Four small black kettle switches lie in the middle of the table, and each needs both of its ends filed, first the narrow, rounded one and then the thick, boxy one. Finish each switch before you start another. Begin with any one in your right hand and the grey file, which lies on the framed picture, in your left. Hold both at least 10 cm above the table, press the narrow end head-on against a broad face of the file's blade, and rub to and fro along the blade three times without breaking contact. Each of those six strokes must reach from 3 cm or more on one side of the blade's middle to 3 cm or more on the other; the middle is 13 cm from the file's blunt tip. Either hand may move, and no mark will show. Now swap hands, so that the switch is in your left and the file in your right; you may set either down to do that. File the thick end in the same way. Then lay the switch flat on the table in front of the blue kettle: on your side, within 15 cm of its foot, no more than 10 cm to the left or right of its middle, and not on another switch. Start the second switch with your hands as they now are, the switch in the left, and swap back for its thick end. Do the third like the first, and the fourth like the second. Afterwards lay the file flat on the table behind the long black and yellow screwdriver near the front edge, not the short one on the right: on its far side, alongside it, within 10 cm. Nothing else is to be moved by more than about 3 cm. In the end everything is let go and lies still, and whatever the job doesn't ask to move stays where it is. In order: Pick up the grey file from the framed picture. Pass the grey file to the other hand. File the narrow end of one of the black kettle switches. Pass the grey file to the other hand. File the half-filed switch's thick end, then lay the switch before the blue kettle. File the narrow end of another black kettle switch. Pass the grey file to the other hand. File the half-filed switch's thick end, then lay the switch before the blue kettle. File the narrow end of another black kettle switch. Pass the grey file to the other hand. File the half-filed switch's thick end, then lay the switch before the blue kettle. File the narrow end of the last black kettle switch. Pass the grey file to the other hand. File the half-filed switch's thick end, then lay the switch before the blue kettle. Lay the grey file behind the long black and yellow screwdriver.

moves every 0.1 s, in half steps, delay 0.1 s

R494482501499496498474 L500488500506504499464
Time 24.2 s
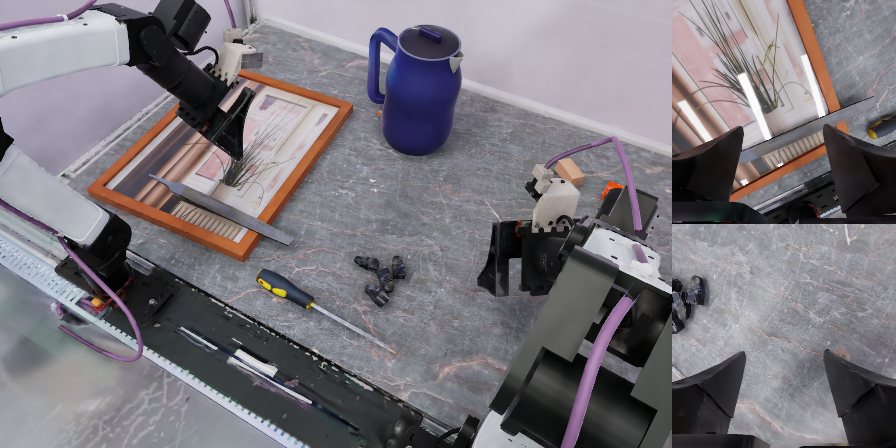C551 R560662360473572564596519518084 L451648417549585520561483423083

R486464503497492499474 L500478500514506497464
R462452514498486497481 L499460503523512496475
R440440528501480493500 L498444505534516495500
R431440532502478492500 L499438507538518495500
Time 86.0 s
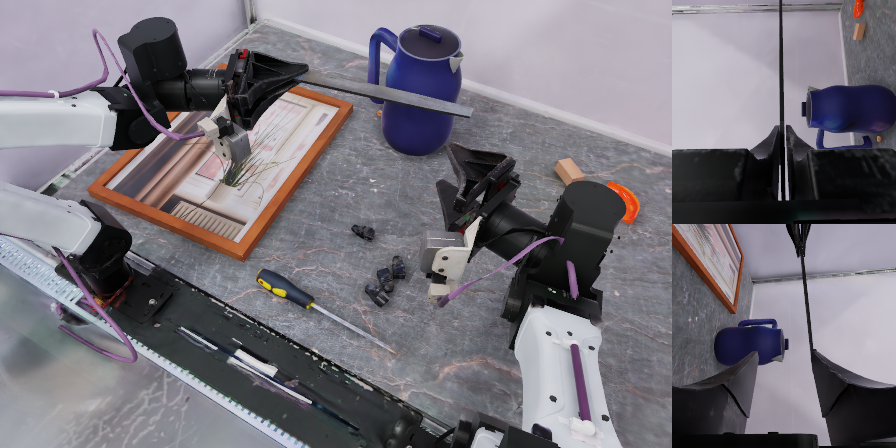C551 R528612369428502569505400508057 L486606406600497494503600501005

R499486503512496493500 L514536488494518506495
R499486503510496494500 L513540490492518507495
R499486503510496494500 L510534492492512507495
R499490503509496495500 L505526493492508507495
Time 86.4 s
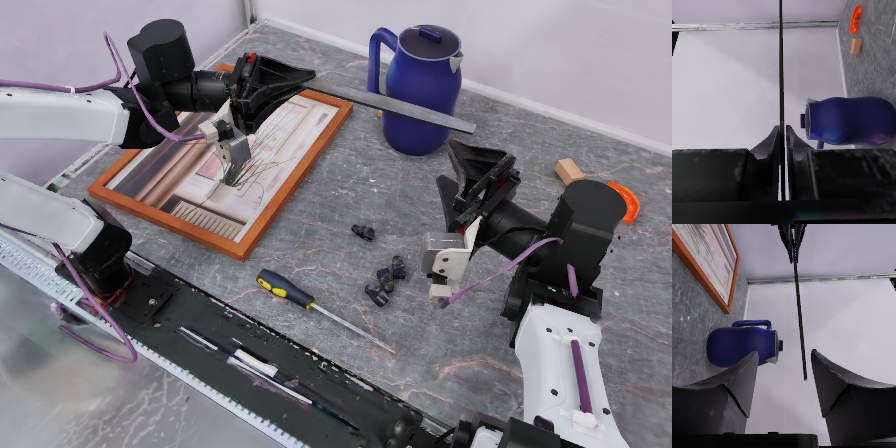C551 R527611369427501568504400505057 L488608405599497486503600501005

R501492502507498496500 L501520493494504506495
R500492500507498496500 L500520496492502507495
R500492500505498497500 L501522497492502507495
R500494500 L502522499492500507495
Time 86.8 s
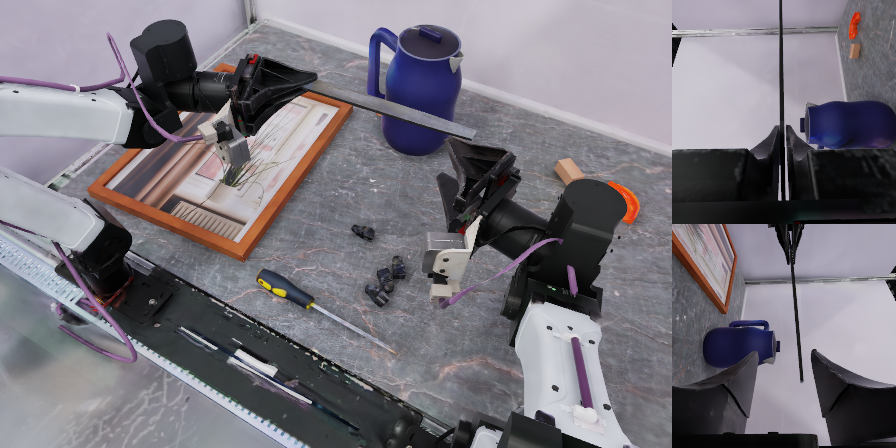C551 R527610369426500568503400503057 L489608404599497484503600502005

L500522500492500507495
L500522500492500507495
L500522500492500507495
L500520500492500507495
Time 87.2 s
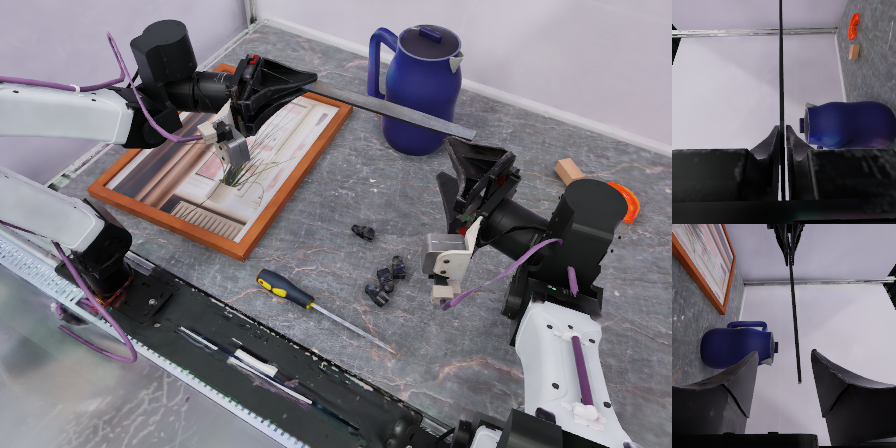C551 R527610369426500567502400502057 L489609404599497483503600501005

L500518500494500506495
L500514500
L500510500
L500506500
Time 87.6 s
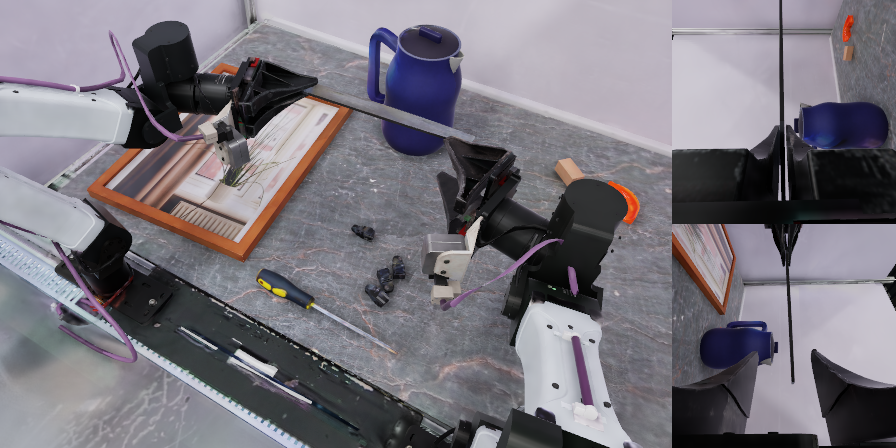C551 R527610369426500567502400502057 L489610404599499483501600499005

L500506500
L500504500
hold
hold
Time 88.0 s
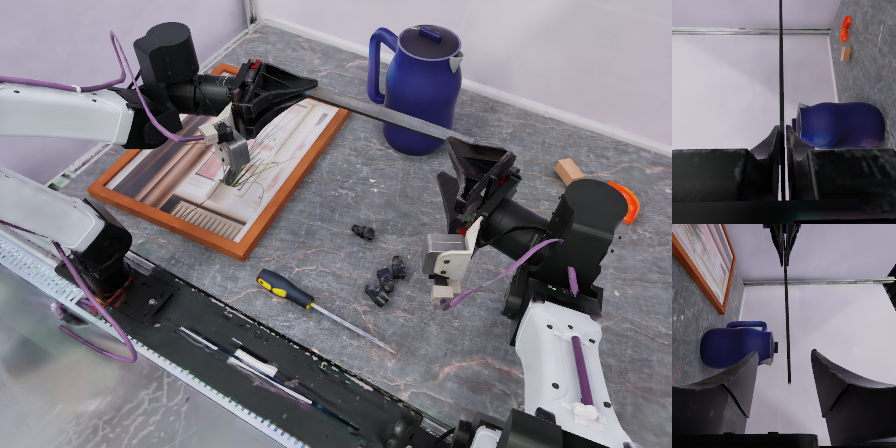C551 R527610369426500567502400502057 L489611404599500483500600498005

hold
hold
R501496511
R504496520
R506494531499500498500
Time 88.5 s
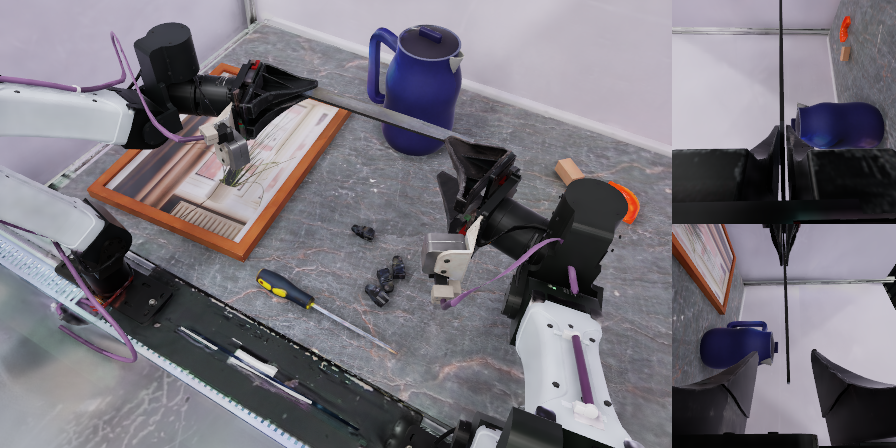C551 R528610370426500567502400502057 L489611404599500483500600498005

R504492532
R503490530
R500494525
R498498522
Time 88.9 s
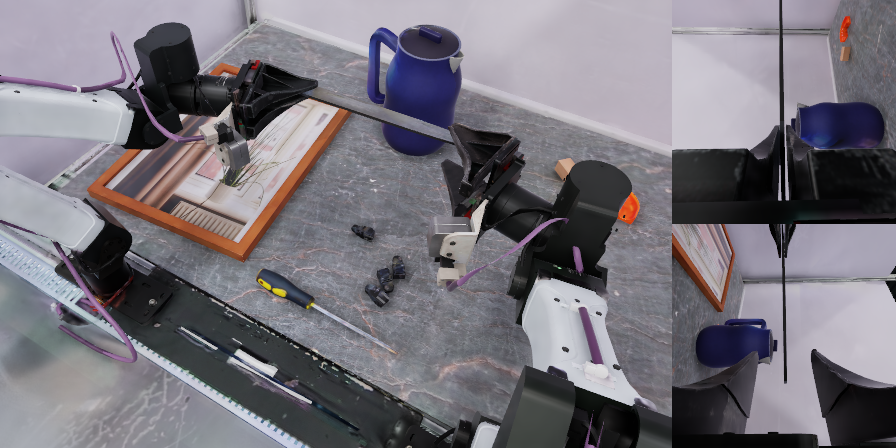C551 R529609374426500567502400503057 L489611404599500483500600498005

R497496520501500497500
R496492521
R496492521
R495498516
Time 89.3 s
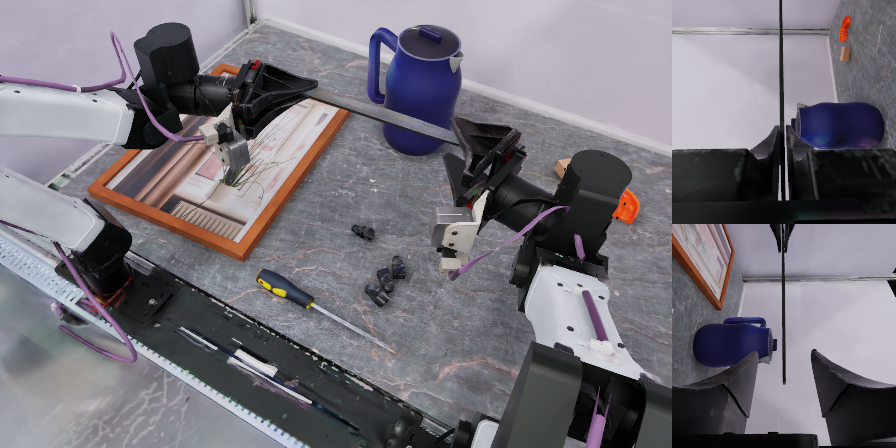C551 R530609377426501567501400502057 L489611404599500483500600498005

R494502510
R494500506
R493498504
R493498504
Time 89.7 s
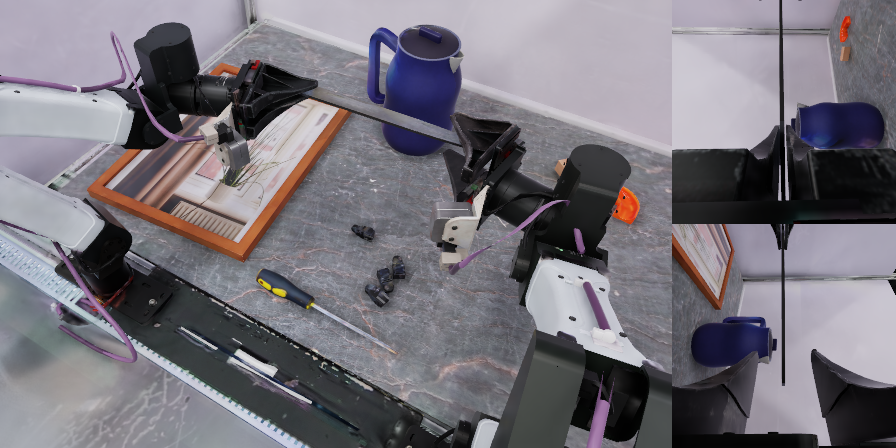C551 R530609378426501567501400503057 L489611404599500483500600498005

R492500502
R492500502
R497502502
hold
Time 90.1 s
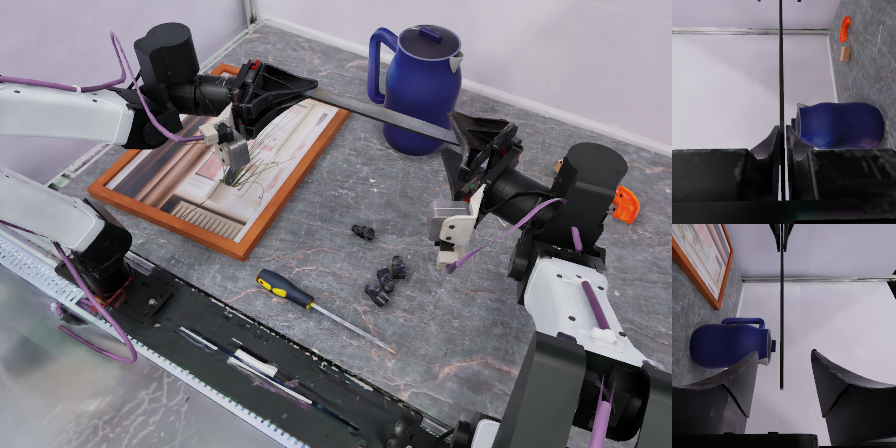C551 R529609379426501567501400502057 L489611404599500483500600498005

hold
hold
R500500500499500498460
R500500500499500498460
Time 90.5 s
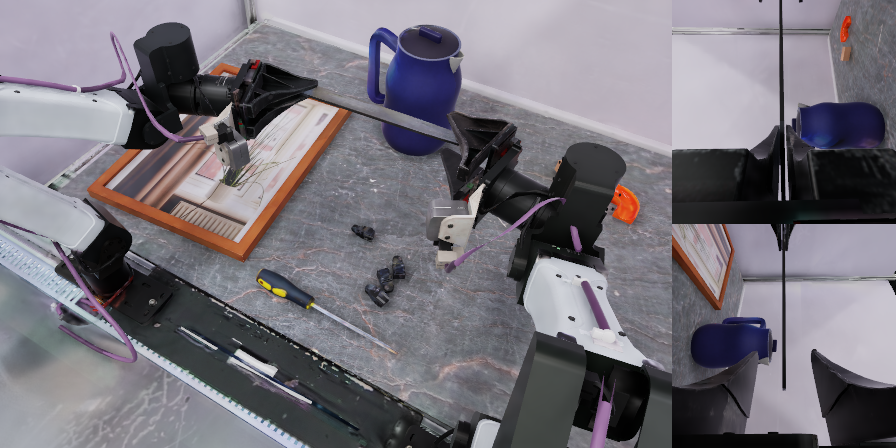C551 R529609379426501567501400503052 L489611404599499483500600498005

R499500498502500499460
R499500498502500499480
R499500498502500499485
hold
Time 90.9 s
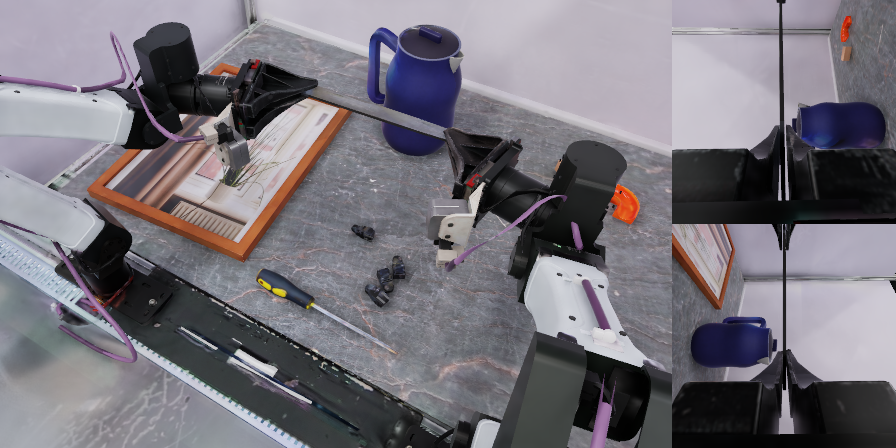C551 R530609379426502567500400503004 L489611404599499483500600498005

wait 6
L500500500500500500540
L500502500500500500540
L500502500500500500537
R499496498 L500512500496500505506
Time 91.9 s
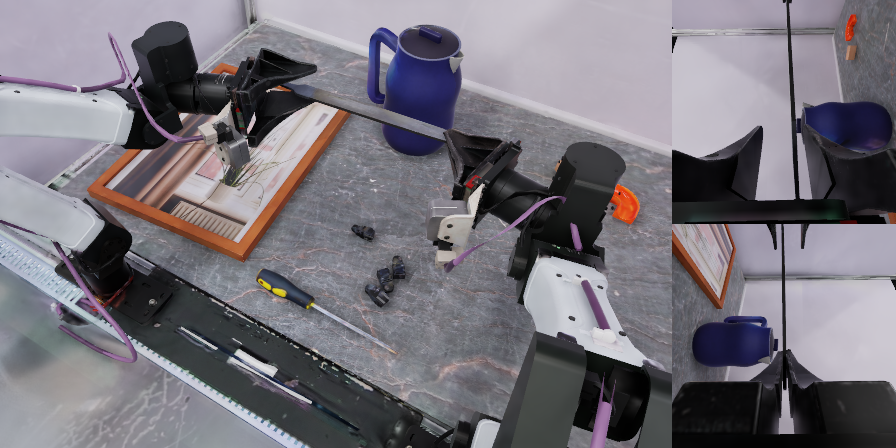C551 R530610379427502568500400504004 L489609404599498483503600500043

R499492498 L500514500494500506500
R499492498 L500516500494500506500
R499492498 L500516500494500506500
R499492498 L500514500496500505500
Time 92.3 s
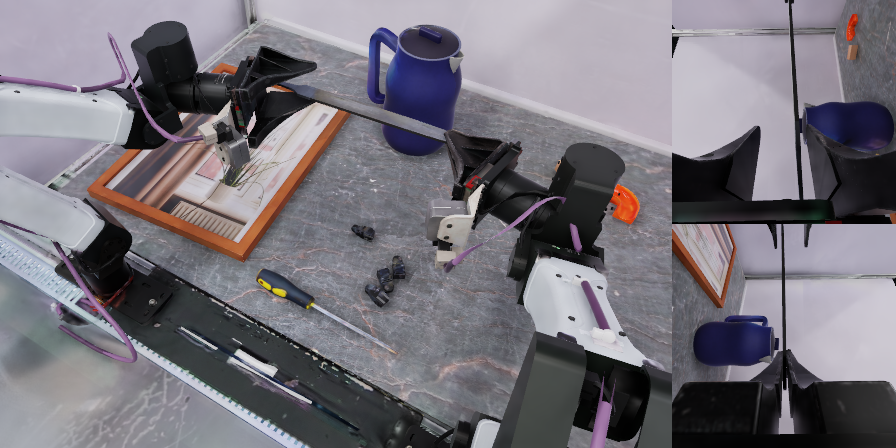C551 R530610379427502568500400504004 L489609404599498483503600500047

R501492502 L495512496
R505492504 L492508490
R521488509502506499496 L475508471495500503500
R535484513502514499497 L458506453495500503500
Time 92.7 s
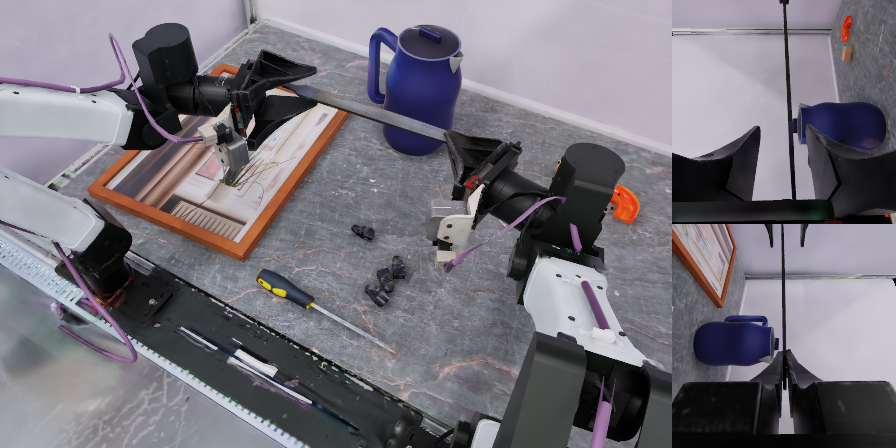C551 R530610379427502568500400504004 L488611403599499483501600498047

R543472499502530499496 L468518454483498511500
R551462485503544498496 L488530466471496518500
R552452471503556498496 L515554485456494529500
R554460461502560499496 L529572498445490537500
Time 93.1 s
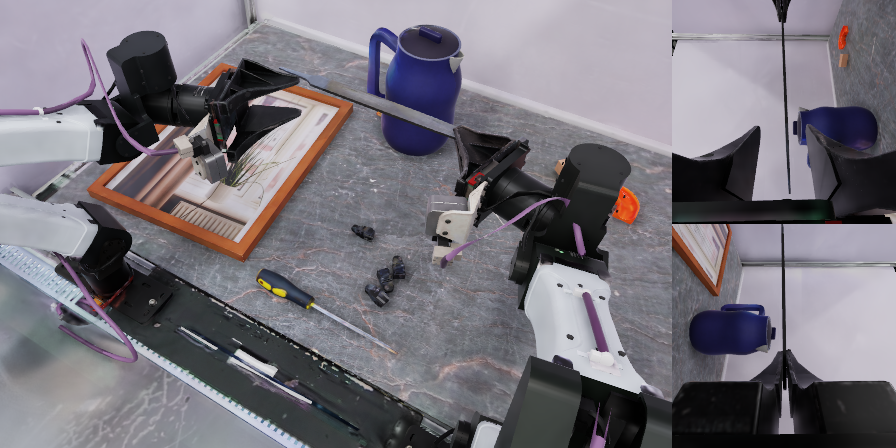C551 R533606378434502575499400501004 L483611395598501482498600495047

R558480464494564506496 L532564505446486539500
R561496471490566510496 L535550506448484538500
R562502472488566511496 L533540507452484538500
R563498470491568512496 L533542507452482538500
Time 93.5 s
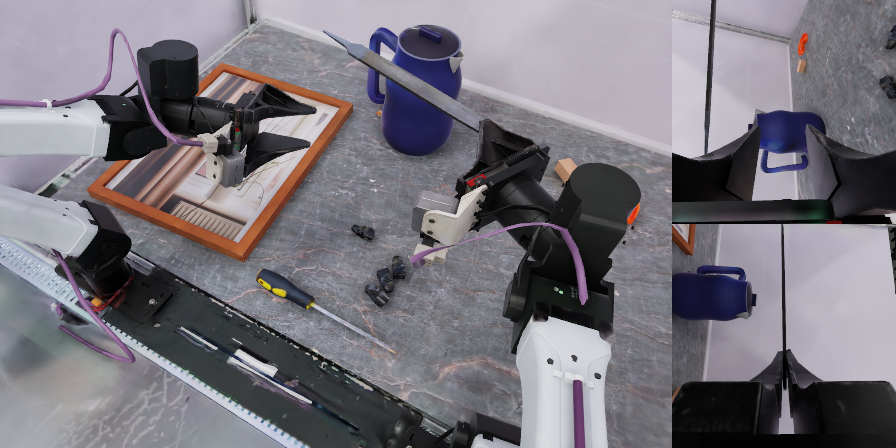C551 R537597370456499590496400497004 L487622394597516484480594471047

R567492468492570511496 L532546505456482540500
R569484464497570511496 L533548502456482540500
R567478468499564510496 L532546500459482541500
R564468471502558508496 L532544500460480543500
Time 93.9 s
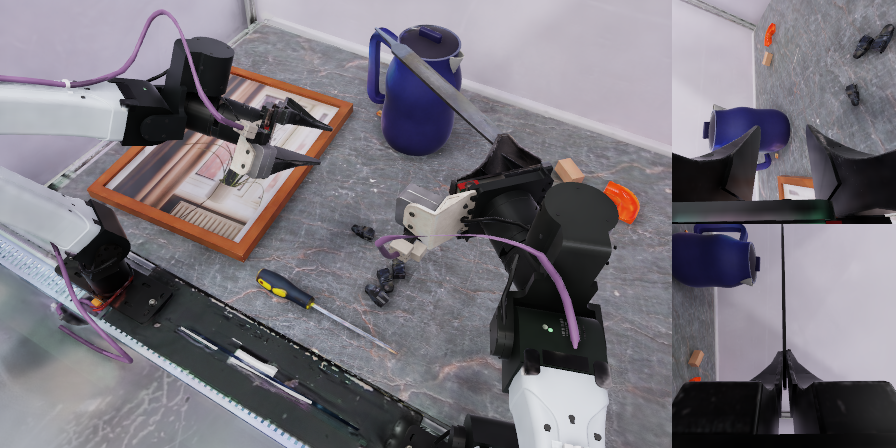C551 R541598364480502598498400502004 L492630393593533484464580452047

R553462480506544506496 L534544499462480544500
R541452487512532505496 L533544498465480544500
R531442490516520505496 L533546498466480546500
R521436493520514503496 L532548496469478547500
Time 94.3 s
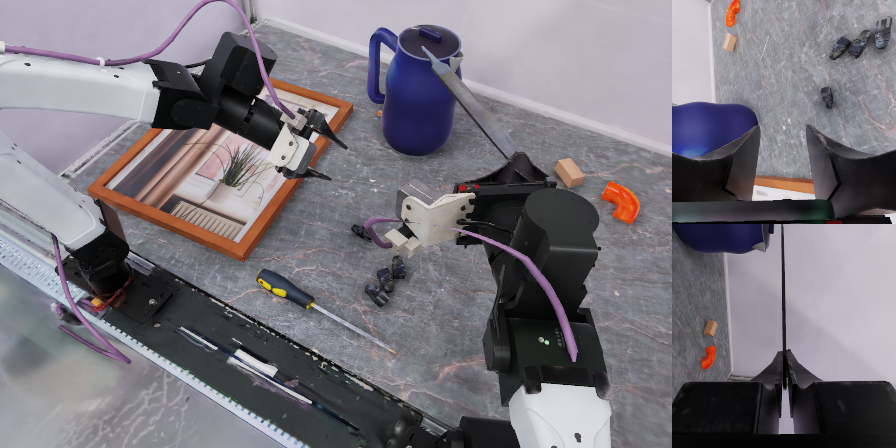C551 R547602362498509600500400509004 L497637392585550484452561437047

R513434495522508502496 L531546494472478548500
R510432494522506502496 L528548493474478549500
R507436496522504502496 L527550494475478550500
R505448497519504501496 L527552494478478551500
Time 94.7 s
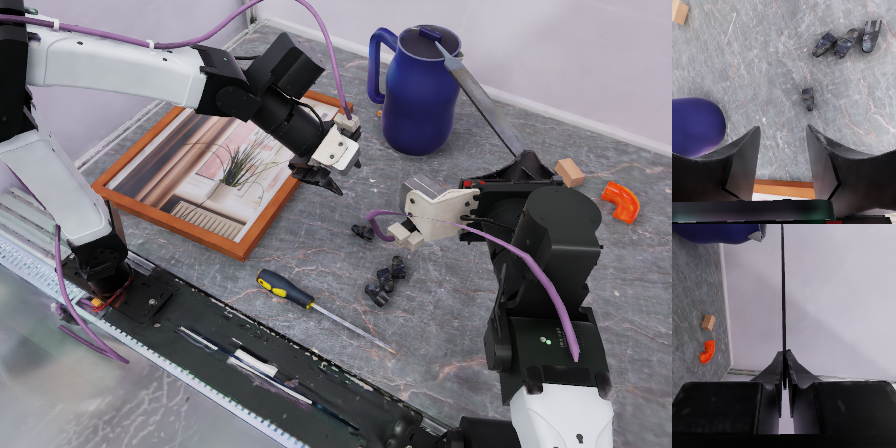C551 R548599362501507600500400507004 L502645391572567482445540427047

R503466501513502499496 L524554494482478554500
R503484501507502501496 L518554492485478552500
R499496503 L510538492490484540500
R498502501 L500534496493484536500
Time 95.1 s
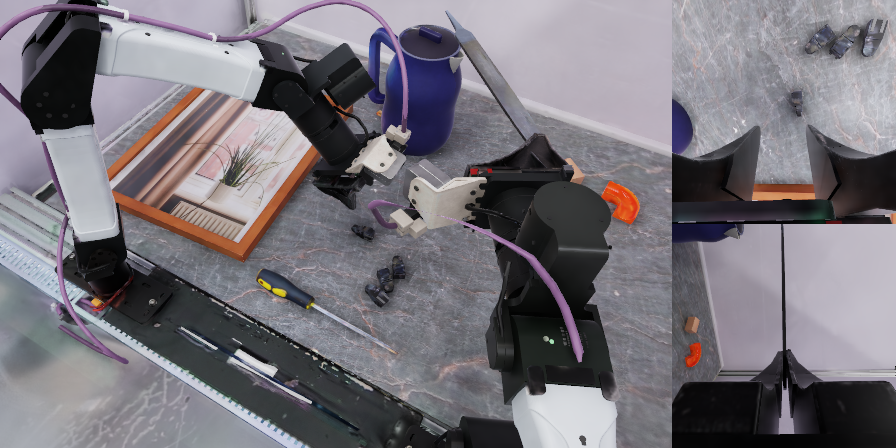C551 R549593361503500600501400500004 L507654390554582481443519420047

R498504501 L498528497495486532500
R498506501 L503526498496486530500
R497506502 L505526497496490525500
R497506502 L500524496496490523500
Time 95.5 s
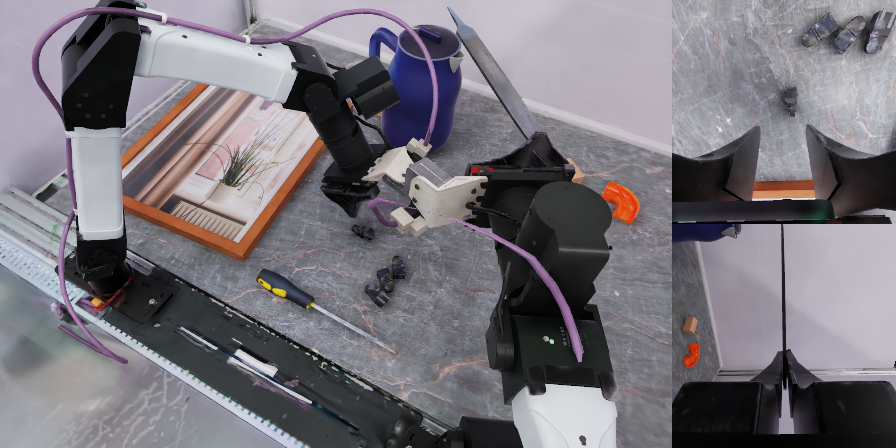C551 R549593361503499600501400499004 L507659390542589482445509417047

R498504501 L501516497499492519500
R498504501 L503514496500492516500
L505514497500494516500
R500504500 L505514497500494516500
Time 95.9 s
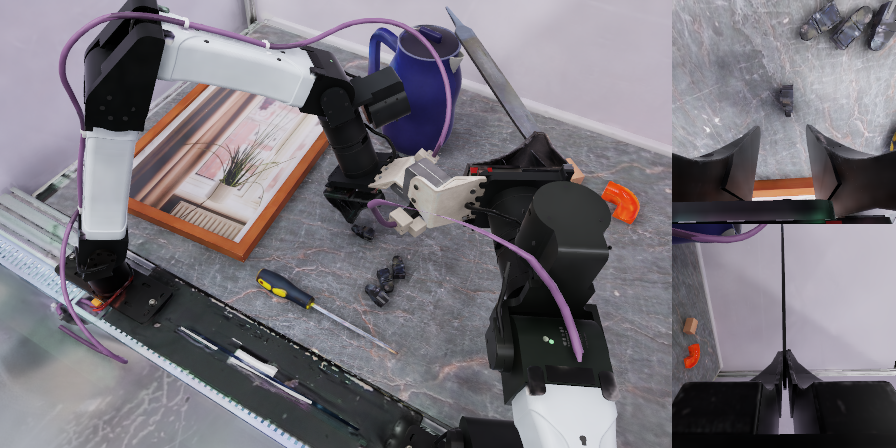C551 R549593361503499600501400499004 L506662390533593482447503415047

L505510497500494512500
L505506497500494509500
R500504500 L504500495498496505500
R500504500 L508498498
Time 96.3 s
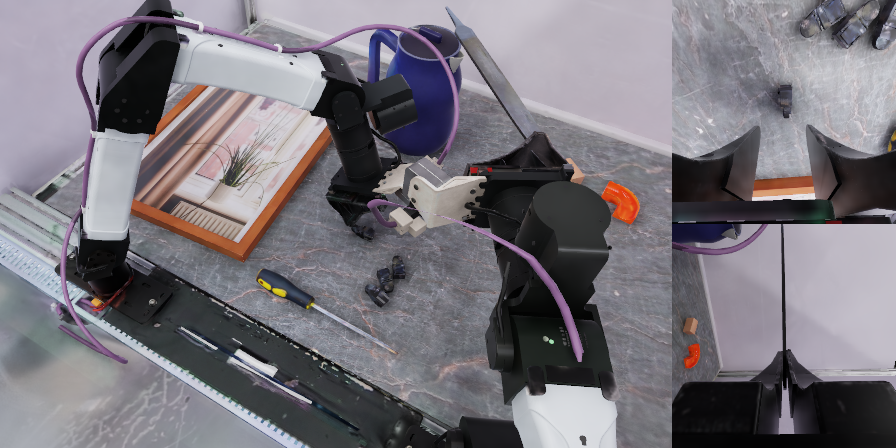C551 R549593361503499600501400499004 L506664390528594483448500414047

R500504500 L510498497
R500504500 L510498497
R500504500 L510498497
R500504500 L505500497
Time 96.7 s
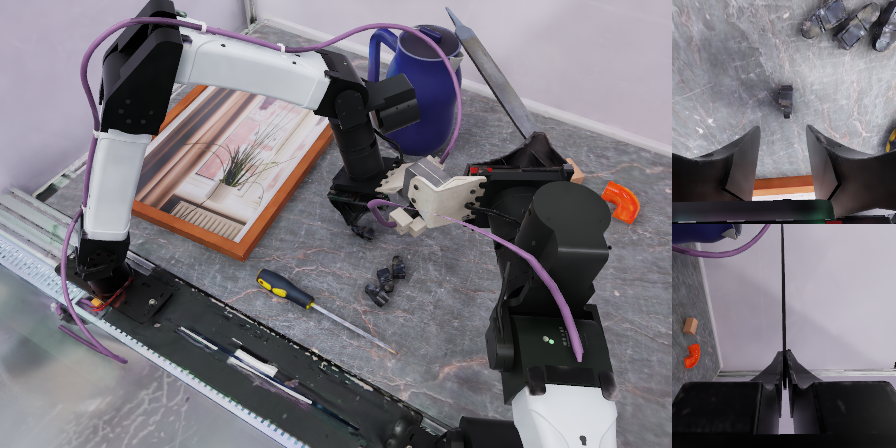C551 R549593361503499600501400499004 L506664390528595483449499414047

hold
hold
hold
hold
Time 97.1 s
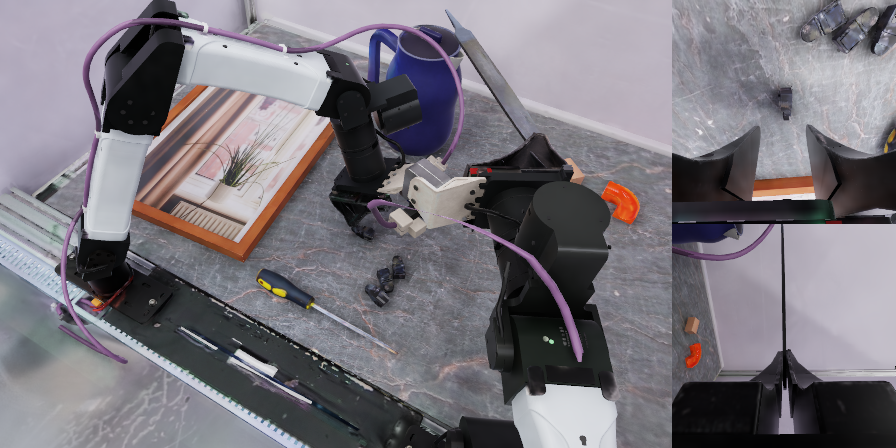C551 R549593361503500600501400500004 L507664389527595483450499414047

hold
L505504497
L508512493502498499500
L509524491
L511530491502496499500
L509534495501494497500
L503534498
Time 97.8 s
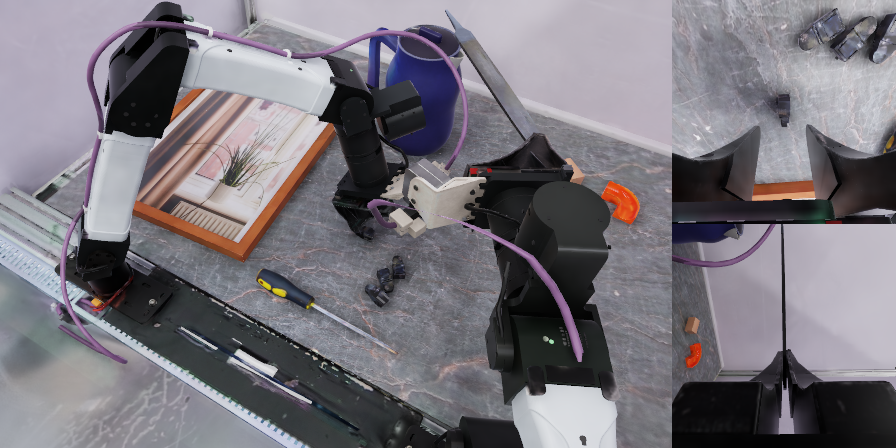C551 R549593361503500600501400500004 L508666388527595483450499413047

L497534499
L498532501
L497534499500496500500
L497536499
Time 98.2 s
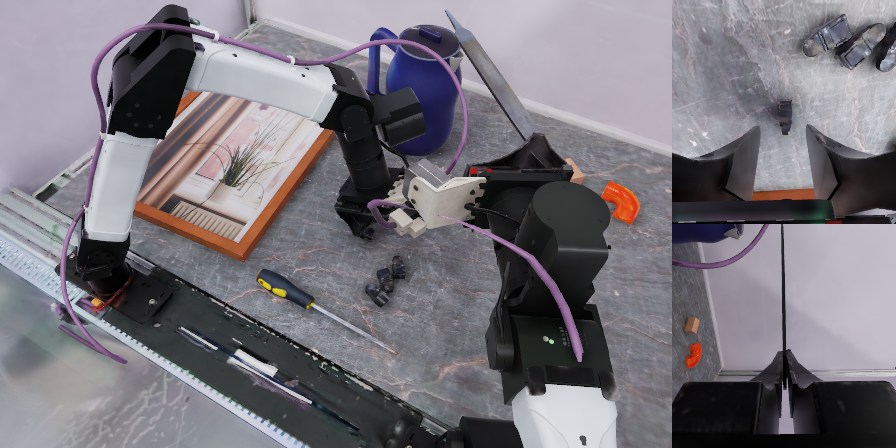C551 R549593361503500600501400500004 L509669388528594483452499412047

L495534498
L495530498
L495524498
L495520498
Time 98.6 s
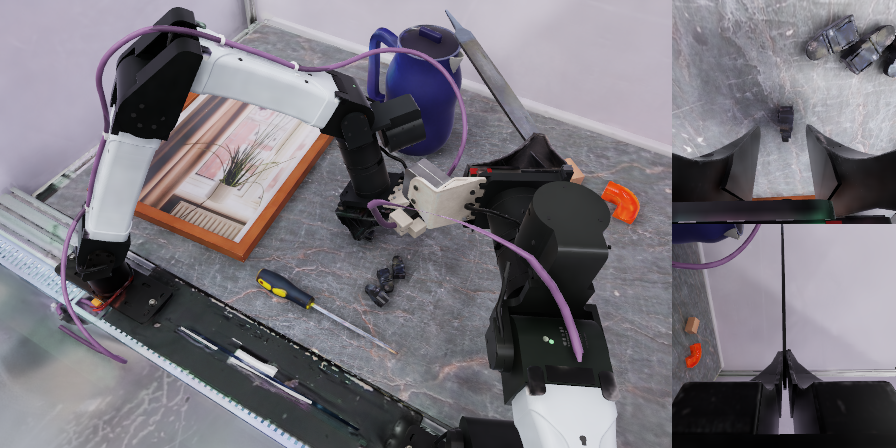C551 R549593361503500600501400500004 L509671388528594484453499412047

L493518499
L493518499
L492518498
L492518498
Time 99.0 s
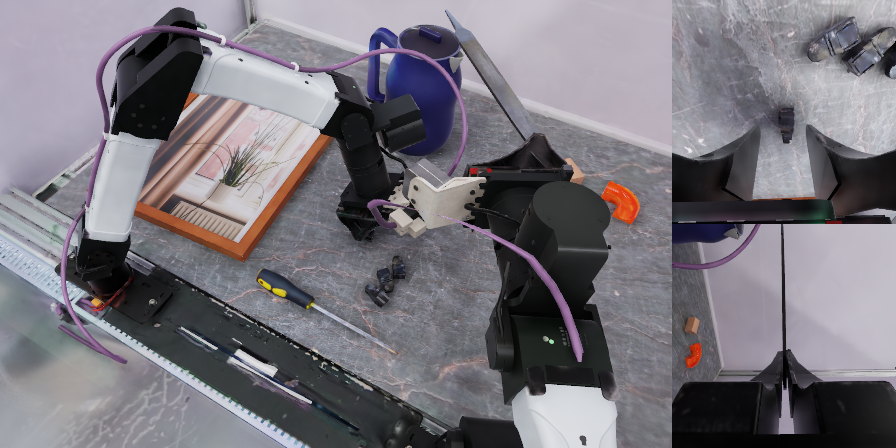C551 R549593361503500600501400500004 L509672388529594484453499412047

L493514499
L498508501
hold
hold
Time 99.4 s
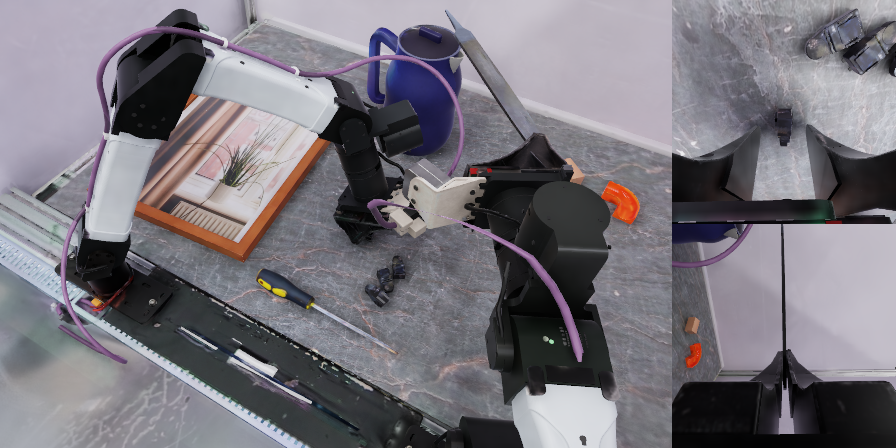C551 R549593361503500600501400500004 L508673388528595484453499412047

hold
hold
hold
L497500499501498502460
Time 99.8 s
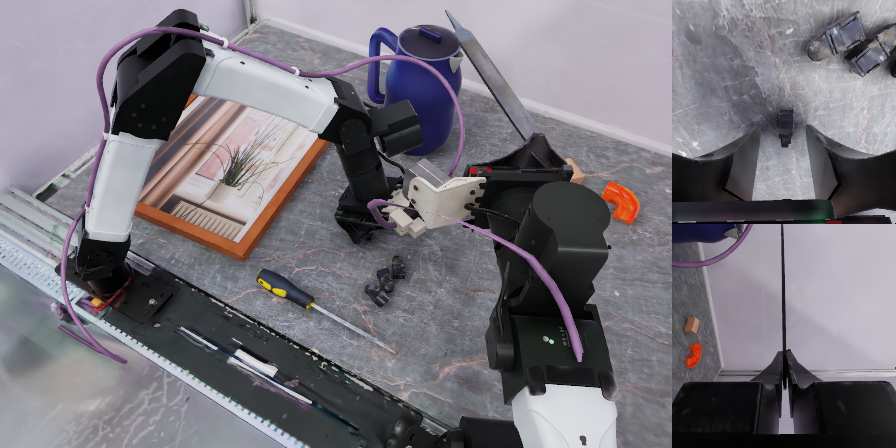C551 R549593361503500600501400500004 L508674388529594484453499412047

L497500499501498502460
L497500499501500502464
L497500499500500500484
L499500498500500500484
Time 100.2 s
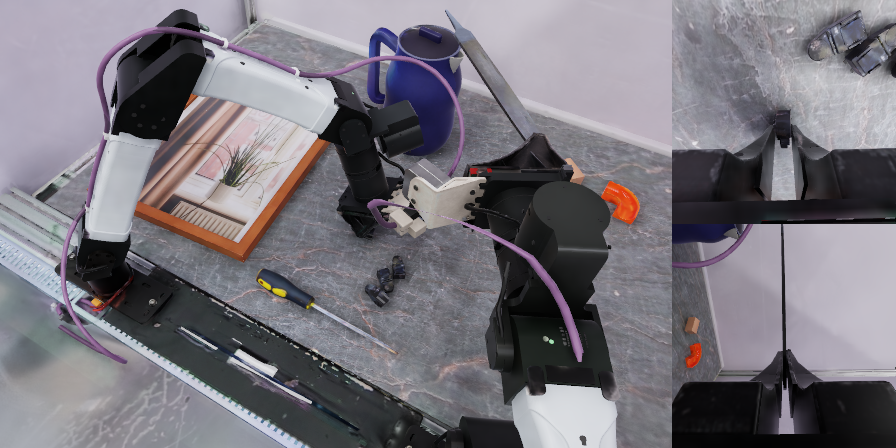C551 R549593361503500600501400500004 L508674388528595485454499411016

L499500498500500500484
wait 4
L505476502501500493490
L510456501502500487490
L512426505505498477490
L517396509508494466490
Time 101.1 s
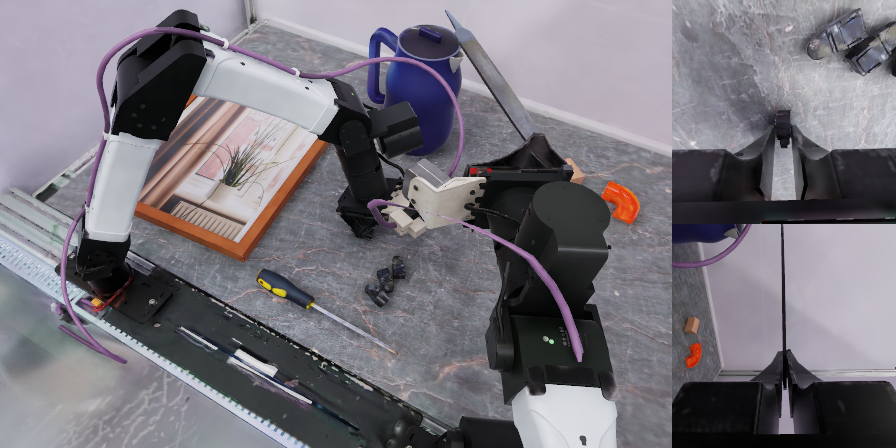C551 R549593361503500600501400500004 L508674388528595485454499411016

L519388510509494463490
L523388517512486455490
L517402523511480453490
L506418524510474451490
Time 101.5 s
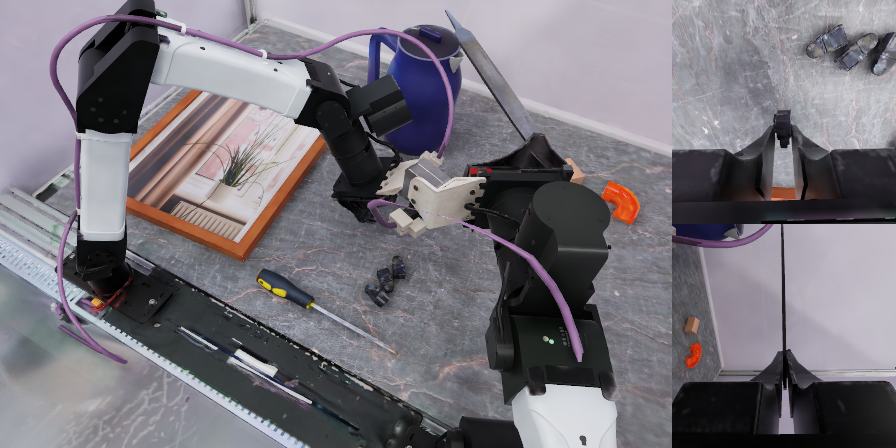C551 R549593361503500600501400500004 L508662388542590489457509410016

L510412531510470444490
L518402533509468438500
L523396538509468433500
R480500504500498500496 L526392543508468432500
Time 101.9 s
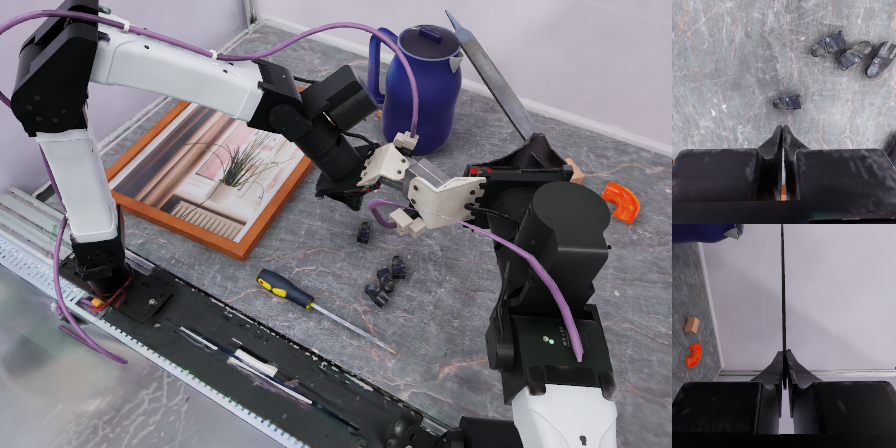C551 R549593361503500600501400500004 L505656388558581497470518406000

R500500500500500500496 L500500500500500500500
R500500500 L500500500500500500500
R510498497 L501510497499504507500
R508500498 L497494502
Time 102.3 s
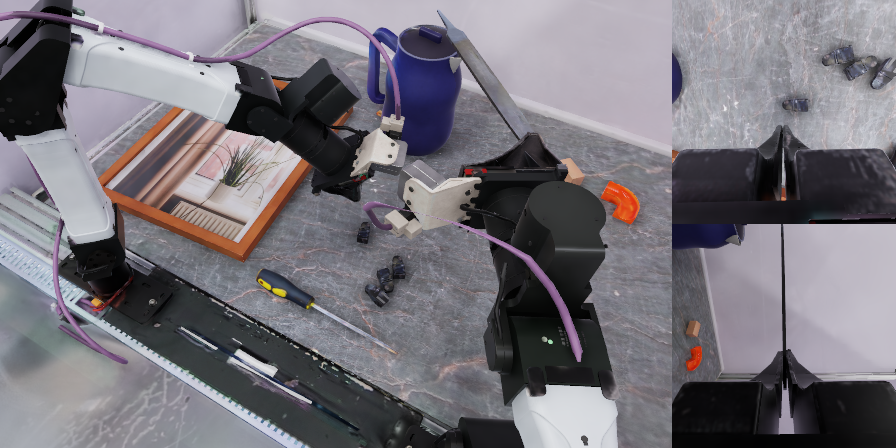C551 R547593361502500600501400500004 L505654389565576501478520405000

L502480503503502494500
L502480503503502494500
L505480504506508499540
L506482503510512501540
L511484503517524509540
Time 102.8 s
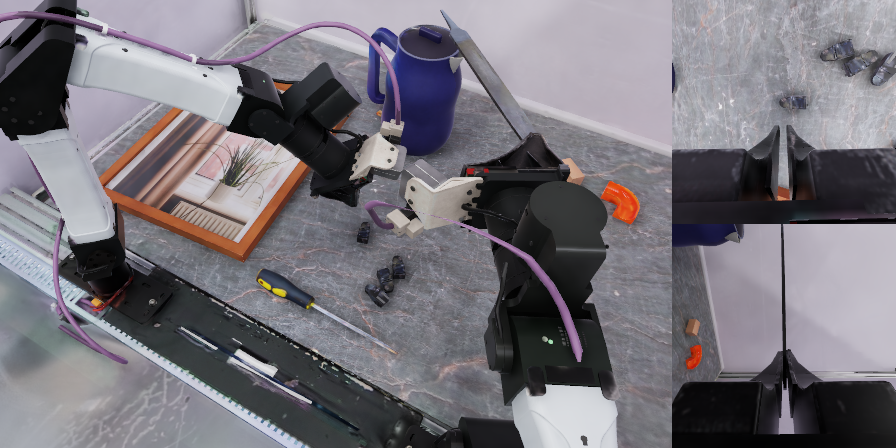C551 R548593361502500600501400500004 L504655389563577501477520405022

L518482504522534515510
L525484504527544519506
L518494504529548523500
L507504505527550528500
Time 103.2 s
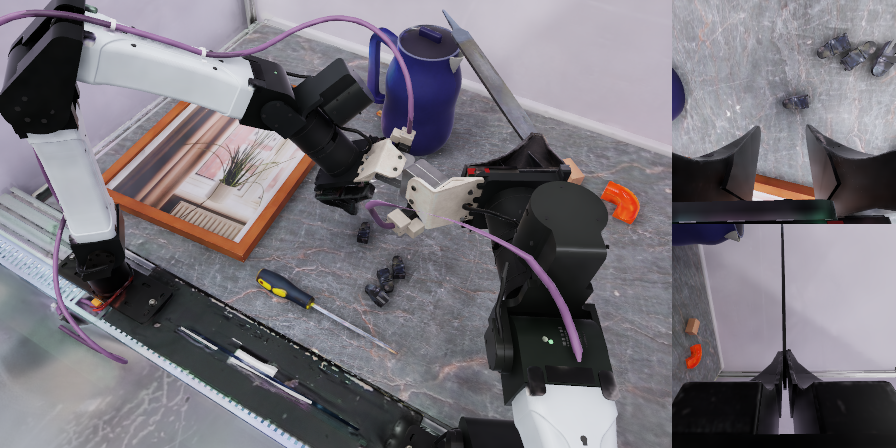C551 R548593361502500600501400500004 L507654389558581498462525411047

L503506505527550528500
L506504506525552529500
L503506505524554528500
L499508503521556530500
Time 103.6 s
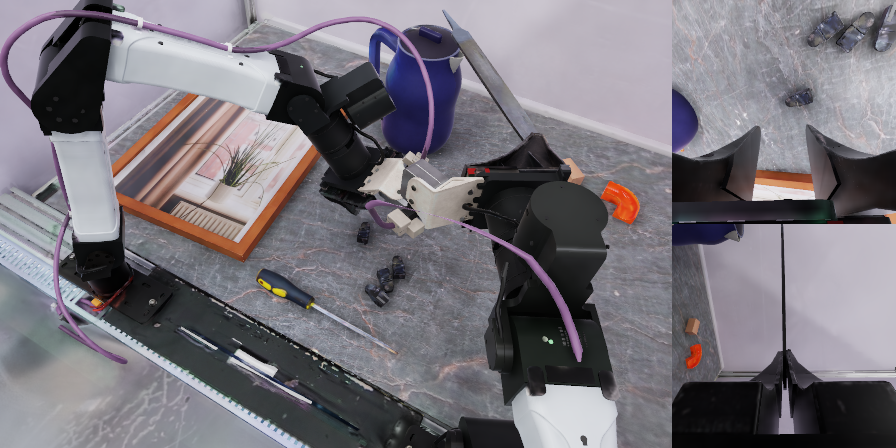C551 R548593361502500600501400500004 L508655389546588495440527424047

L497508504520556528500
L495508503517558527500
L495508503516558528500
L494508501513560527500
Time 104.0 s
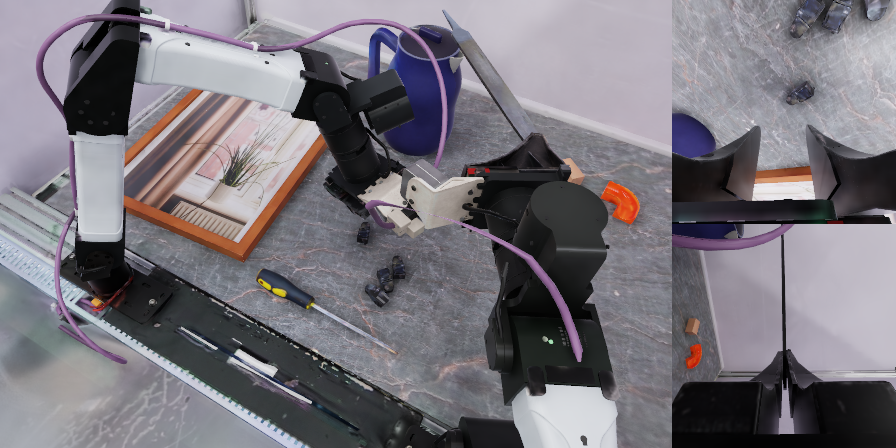C551 R548593361502500600501400500004 L508657389534594493421524444047

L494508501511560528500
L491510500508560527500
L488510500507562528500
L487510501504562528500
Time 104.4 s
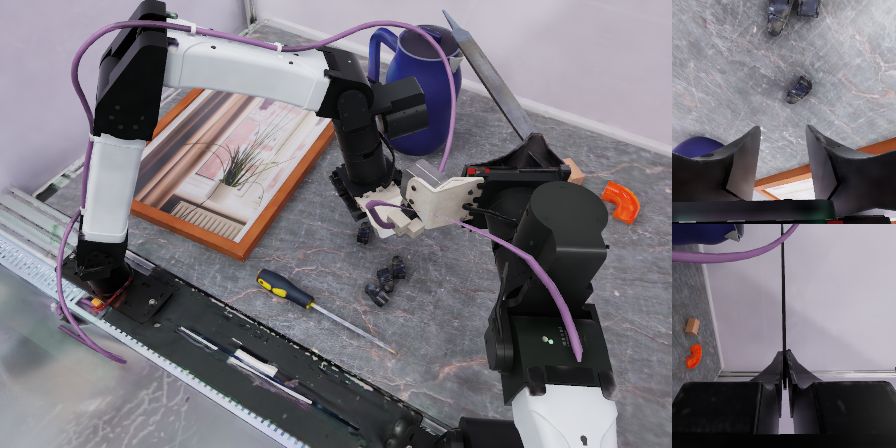C551 R548593361502500600501400500004 L509659390521597490407516467047

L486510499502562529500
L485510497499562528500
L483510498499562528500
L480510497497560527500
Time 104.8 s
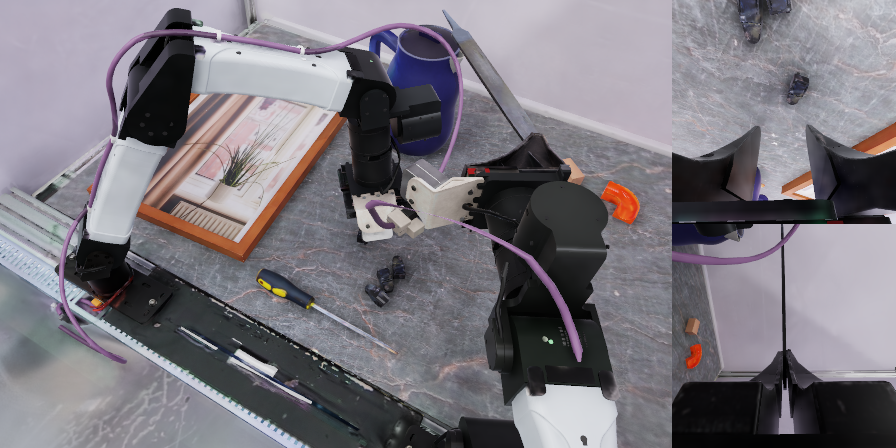C551 R548593361502500600501400500004 L509661390508599487401507492047

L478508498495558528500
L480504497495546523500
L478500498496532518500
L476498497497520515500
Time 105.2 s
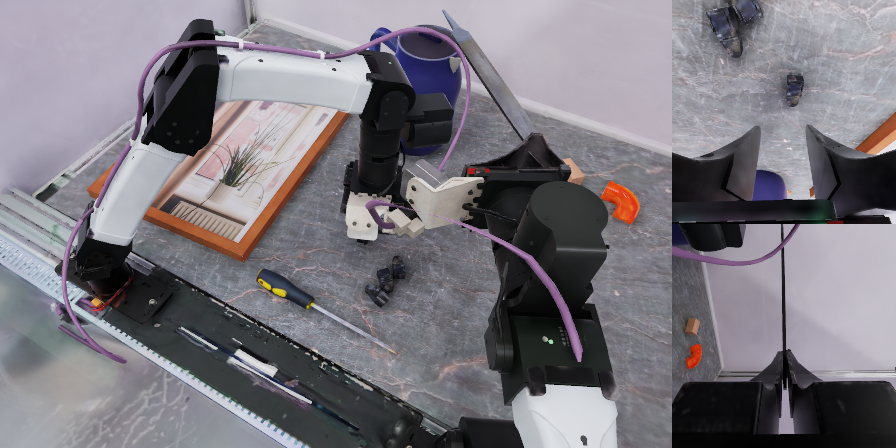C551 R548593361502500600501400500004 L510662390497599485401499515047

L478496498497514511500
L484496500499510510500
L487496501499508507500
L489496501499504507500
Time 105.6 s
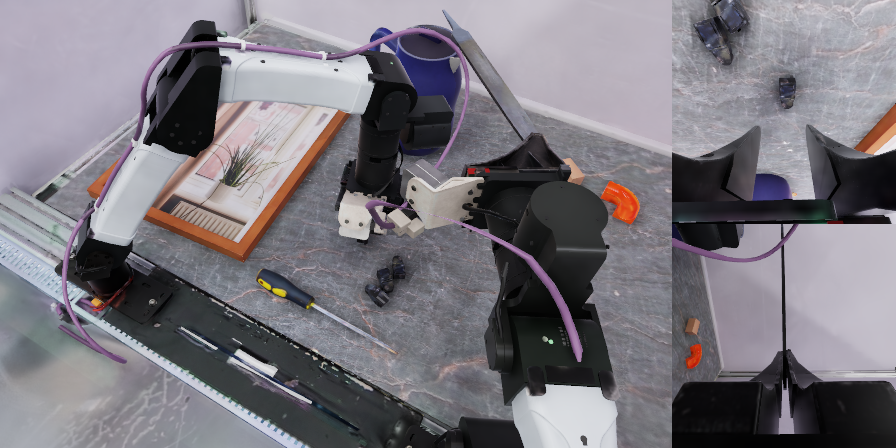C551 R548593361502500600501400500004 L508662390493599485402497521047

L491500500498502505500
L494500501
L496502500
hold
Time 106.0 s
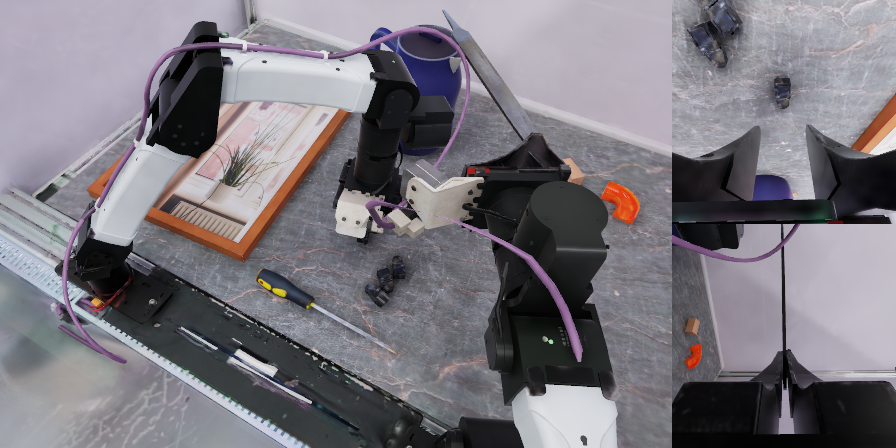C551 R548593361502500600501400500004 L507662390490598485403494523047

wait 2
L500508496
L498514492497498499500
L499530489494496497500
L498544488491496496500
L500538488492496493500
